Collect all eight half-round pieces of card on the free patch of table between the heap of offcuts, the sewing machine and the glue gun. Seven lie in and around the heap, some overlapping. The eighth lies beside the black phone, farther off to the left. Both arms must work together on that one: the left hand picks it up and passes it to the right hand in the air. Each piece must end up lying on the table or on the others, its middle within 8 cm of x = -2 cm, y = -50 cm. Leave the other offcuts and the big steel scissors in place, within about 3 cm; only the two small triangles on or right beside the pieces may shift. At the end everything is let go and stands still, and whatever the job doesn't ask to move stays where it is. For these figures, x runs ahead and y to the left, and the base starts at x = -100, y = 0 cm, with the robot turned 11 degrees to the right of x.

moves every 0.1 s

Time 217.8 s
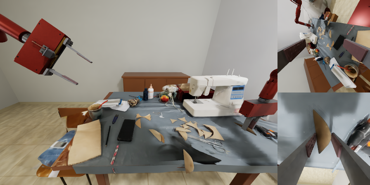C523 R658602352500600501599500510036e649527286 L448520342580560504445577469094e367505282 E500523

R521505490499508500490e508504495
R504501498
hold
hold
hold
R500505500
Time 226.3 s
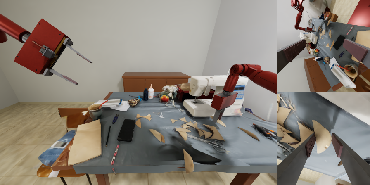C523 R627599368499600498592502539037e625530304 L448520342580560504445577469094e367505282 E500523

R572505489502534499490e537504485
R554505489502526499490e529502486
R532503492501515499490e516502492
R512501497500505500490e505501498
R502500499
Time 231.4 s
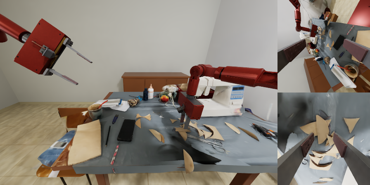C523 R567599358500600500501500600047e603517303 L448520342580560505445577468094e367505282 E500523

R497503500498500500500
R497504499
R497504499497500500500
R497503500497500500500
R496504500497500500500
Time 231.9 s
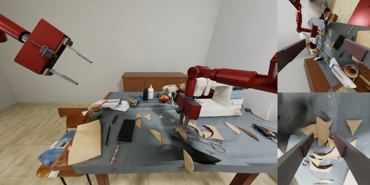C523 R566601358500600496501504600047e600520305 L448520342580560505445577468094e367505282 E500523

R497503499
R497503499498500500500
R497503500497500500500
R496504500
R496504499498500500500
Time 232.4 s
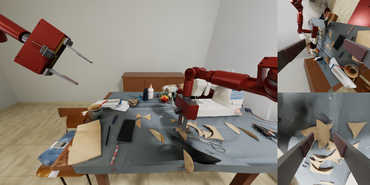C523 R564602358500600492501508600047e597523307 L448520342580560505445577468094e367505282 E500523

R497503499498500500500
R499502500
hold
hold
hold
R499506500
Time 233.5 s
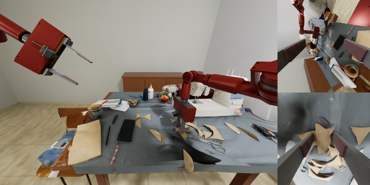C523 R562607358500599490500510599045e596526308 L448520342580560504445577468094e367505282 E500523

R500502500500500500492
R500502500500500500482
R500501501500501500483
R500501501500501500490
R500501501500500500490
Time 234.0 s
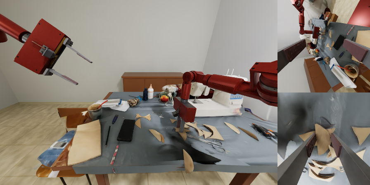C523 R562607358499599489501511599035e596526308 L448520342580560505445577468094e367505282 E500523

R500501501500500499490
R500496501
R500492501
R495491500
R491491500
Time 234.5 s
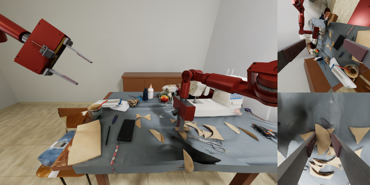C523 R561605358500599489501511599035e593526308 L448520342580560505445577468094e367505282 E500523

R492494500
R494492500
R495489500
R496488500
R498493500
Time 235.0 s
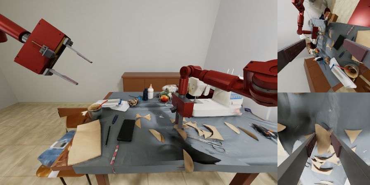C523 R559600358501599489501511599035e590526308 L448520342580560505445577468094e367505282 E500523

R499498500
hold
hold
R508499503501504500490e508498500
R529497512502513500490e521496500
R558495521504525499490e537496499
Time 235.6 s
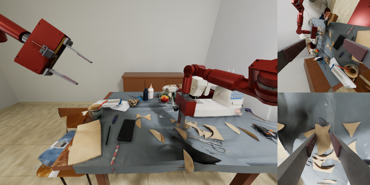C523 R566599361499600491514509599035e596525307 L448520342580560505445577468094e367505282 E500523

R584495524504535498490e551496496
R605495520504542498490e561498492
R619498511504547498490e568499486
R624502500503549498490e569501479
R621507487502548499490e566505474
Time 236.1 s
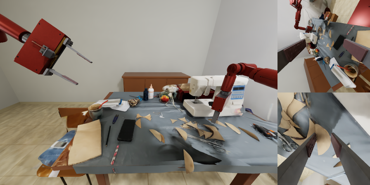C523 R623598365499600498582502557035e626525300 L448520342580560504445577468094e367505282 E500523

R609510477502544499490e560506470
R592511472501538499490e550506471
R568510474500529500490e536507476
R540508483500517500490e521505485
R516504493500507500490e508501493
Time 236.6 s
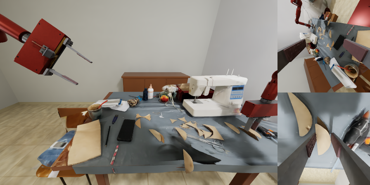C523 R660603353500600499600500507035e647528289 L448520342580560504445577469094e367505282 E500523

R503500499
hold
hold
hold
R500504500
R500508500
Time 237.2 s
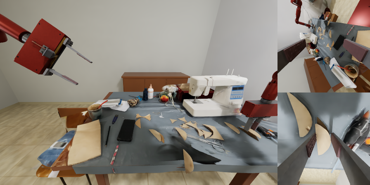C523 R660603354500600500600500507035e647528289 L448520342580560505445577468094e367505282 E500523

R500509500
R500508499
R500505499
R500504500
R500502500500500500514
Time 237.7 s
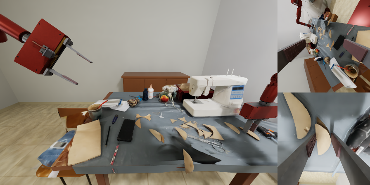C523 R660606354500600500600500507038e648528288 L448520342580560504445577468094e367505282 E500523

R500501500500500500510
hold
hold
hold
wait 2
R500495500
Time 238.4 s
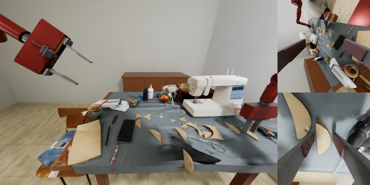C523 R660606354500600500600500507045e648528288 L448520342580560504445577468094e367505282 E500523

R500490500
R500487500500500500510
R500486500500499500510
R500490500
R500496500
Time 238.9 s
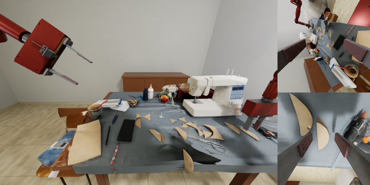C523 R660601353500600500600500507054e646527289 L448520342580560504445577468094e367505282 E500523

hold
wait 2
R492499504e497498501
R471496513502499500500e489494506
R443492522503497500500e478489510
R418489525503496501500e466485515
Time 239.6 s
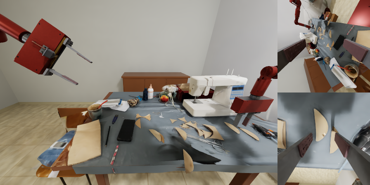C523 R649599358500600502600499508054e642524291 L448520342580560504445577468094e367505282 E500523

R399489522502495501500e457482517
R388492512501495501500e450481516
R385497499500495500500e448481511
R391501486499496499500e448483507
R403505476498497499500e451485503
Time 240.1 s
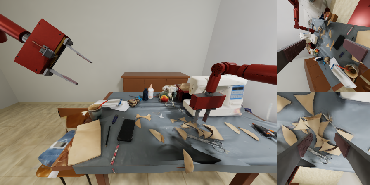C523 R587597362499600503599500515054e615515299 L448520342580560505445577468094e367505282 E500523

R421507472498498499500e457488500
R443507475498499499500e467491498
R467505484e479495499
R488503494e492499500
R498501499
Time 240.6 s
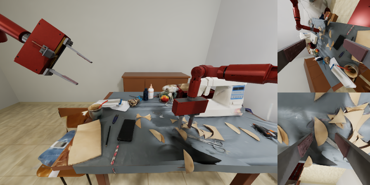C523 R566599354500600500599500517054e602511299 L448520342580560504445577468094e367505282 E500523

hold
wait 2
R498506500499498504500
R495511500498495508500
R495512499498495509500
R496511499499497505500
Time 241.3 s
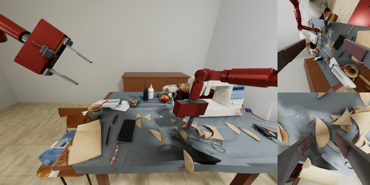C523 R565603354491600499597509522054e607514300 L448520342580560504445577468094e367505282 E500523

R499511500
R500510500
R500508500e504507504
R500506500e504507504
R500503500500500500489
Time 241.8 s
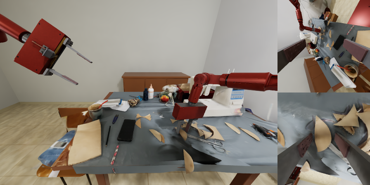C523 R564607354490599498597510523051e609516302 L448520342580560504445577468094e367505282 E500523

R500502500499500500489
R500501500500500500480
R500500500500500500484
R500500500500500500488
R500501500500500500489
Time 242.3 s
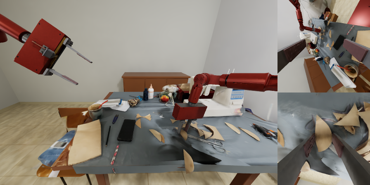C523 R564607354490599498597510523040e609517302 L448520342580560504445577468094e367505282 E500523

R500500500500500500489
R500494500
R500488500
R500486500
R500486500
R500486500
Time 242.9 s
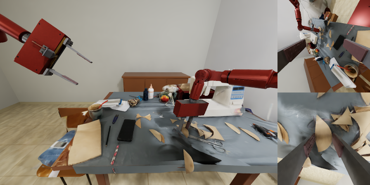C523 R565603354490600498597510522040e609515301 L448520342580560504445577468094e367505282 E500523

R500489500
R499495500
hold
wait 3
R515499505501501499490e508500499
R556498514502504498490e530501494
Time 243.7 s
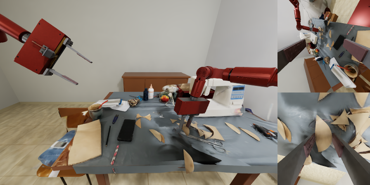C523 R569599355490600498597510522040e612515299 L448520342580560505445577468094e367505282 E500523

R602498518503507496490e554504487
R633502510502509494490e568508479
R637508495500509495490e567511473
R618511483499509496490e557512472
R575509483499506497490e536509480
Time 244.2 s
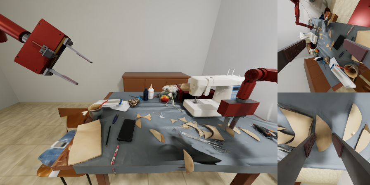C523 R631602353500600501600500507040e640519288 L448520342580560504444577469094e367505282 E500523

R529504492e514504492
R505501498
hold
hold
hold
R500505500
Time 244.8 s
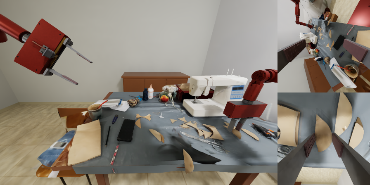C523 R635603352501600500600499507040e643519286 L448520342580560504445577468094e367505282 E500523

R500510500
R500510500
R500509500
R500507500
R500504500
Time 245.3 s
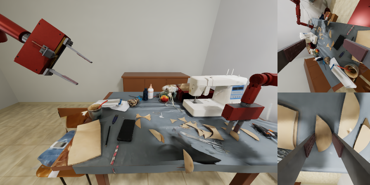C523 R634607352500600500600500507040e644521287 L448520342580560504445577468094e367505282 E500523

R501503500
R501502500500500500514
R500501500500500500510
hold
hold
